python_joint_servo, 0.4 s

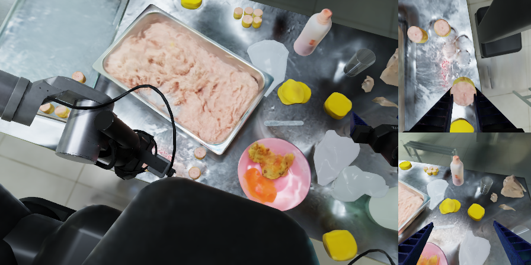R joints -18 -46 -29 -131 -59 90 -82, 444 -327 276, 80 20 -57, 24 -97 0, 103. L joints 49 138 43 -148 88 36 109, 194 166 120, -4 -25 -97, -98 18 -1, 32. Camera 133 -2 807, 27 9 -96, 31 -95 0
right.servo_j([-0.311, -0.802, -0.500, -2.287, -1.024, 1.572, -1.439])
right.gripper.move(0.103)
left.servo_j([0.860, 2.405, 0.757, -2.588, 1.543, 0.637, 1.899])
left.gripper.move(0.032)

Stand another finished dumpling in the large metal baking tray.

left.servo_j([0.791, 2.147, 0.672, -2.578, 1.573, 0.760, 1.856])
left.gripper.move(0.030)
